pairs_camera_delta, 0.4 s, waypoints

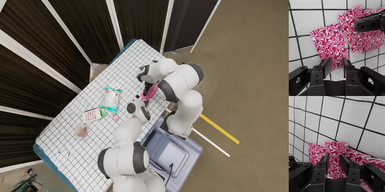R 8 -22 1220, -25 71 66, 38 -56 74, 22. L 13 72 1194, 30 -2 95, 65 -72 -23, 22. Camera 1190, 0 -28 -96

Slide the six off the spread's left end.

R: position x=+0 y=+0 z=+1 grip=+1 | L: position x=-18 y=+32 z=-18 rotation rx=+0.0 ry=-0.1 rz=+0.1 grip=+1
